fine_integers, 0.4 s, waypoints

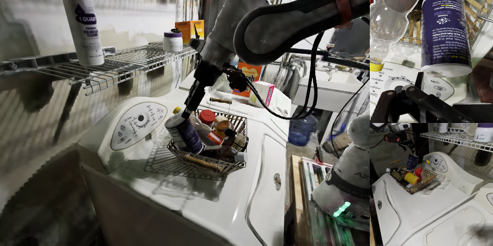R 546 167 210, 36 14 -92, -34 94 1, 88. Camera 345 629 467, 34 -79 -51, -90 -43 6
54636,16701,21003,-4761,27106,1059,8828

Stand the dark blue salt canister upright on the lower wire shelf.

57833,16861,14235,-4748,27112,1075,8899
